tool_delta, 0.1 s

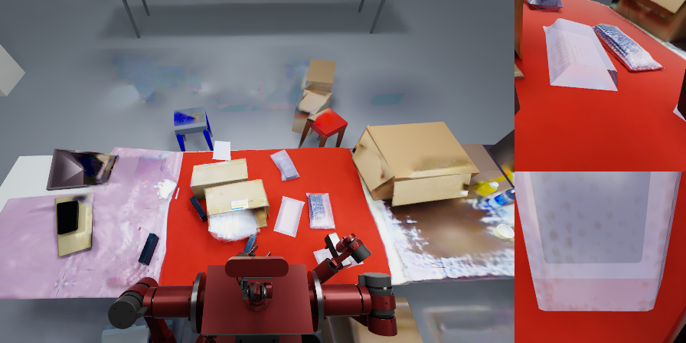R 378 1294 329, -1 100 0, 28 0 -96, 92. L 23 1238 343, 62 21 76, 77 -35 -53, 75. Camera 1381, 0 83 55, 100 0 0

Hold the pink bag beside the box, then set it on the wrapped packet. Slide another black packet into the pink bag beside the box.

R500500500 L480461449521492514499
